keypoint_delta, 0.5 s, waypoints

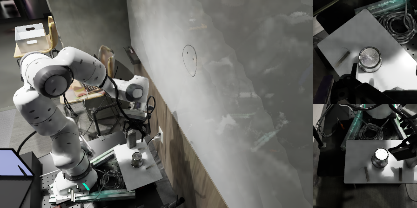R -122 900 702, -13 83 -54, -97 2 25, 89. Camera 1107, 0 67 74, 100 0 0

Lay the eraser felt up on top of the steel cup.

R437499567584485557595478414
